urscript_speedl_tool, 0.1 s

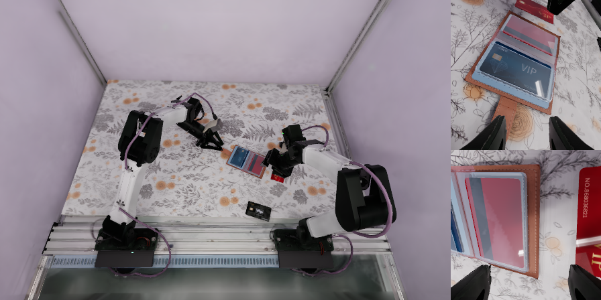R 207 803 377, -34 92 16, 83 38 -40, 57. L 10 793 470, 82 47 -34, -16 -37 -91, 33. Camera 850, 4 87 49, 100 -4 0

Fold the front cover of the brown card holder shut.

speedl(in_tool([0.000, 0.000, 0.000, 0.00, 0.00, 0.00]), a=5) # right
rq_move(101) # right
speedl(in_tool([0.003, 0.017, 0.011, 0.07, 0.00, -0.66]), a=5) # left
rq_move(189) # left
